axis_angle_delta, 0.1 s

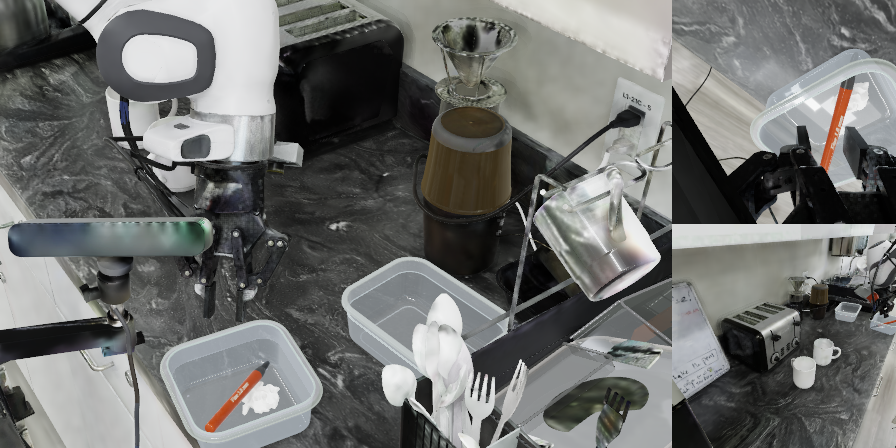R 407 -388 106, -26 -27 -93, 72 -70 0, 31. Camera 91 -1063 761, 45 66 -59, 83 -56 0

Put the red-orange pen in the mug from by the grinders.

position: -0.2 -3.2 -1.2; rotation: -0.05 0.07 -1.00 4.7; gripper: 3.1
